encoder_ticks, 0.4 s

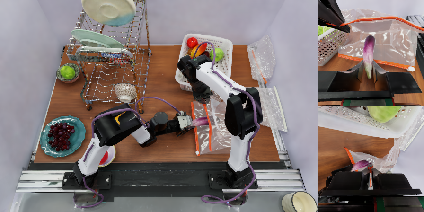R joints 27 113 96 -77 25 24, 318 -209 122, 13 -41 -90, 4 -91 42, 2. L joints -57 125 47 70 17 13, 245 -150 47, 27 -95 -13, -95 -25 -17, 26. Camera -171 13 954, 49 -1 -87, 0 -100 1
2357,3332,3142,1168,2338,2323,2,1403,3470,2586,2841,2246,2193,26

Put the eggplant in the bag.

2358,3333,3143,1163,2342,2316,15,1403,3476,2583,2849,2249,2193,0
